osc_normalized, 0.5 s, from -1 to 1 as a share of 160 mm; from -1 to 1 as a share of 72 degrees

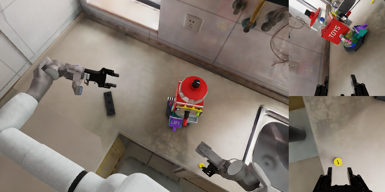R 301 -194 62, 8 25 -96, 97 -26 1, 33. L 412 349 235, 38 -87 -30, -62 0 -78, 47. Camera 99 26 1024, 36 19 -91, 47 -88 0

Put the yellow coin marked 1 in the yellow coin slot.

[0.011, 0.032, -0.115, 0.002, 0.002, -0.001, 0.09, 0.000, 0.000, 0.000, 0.000, 0.000, 0.000, -0.35]
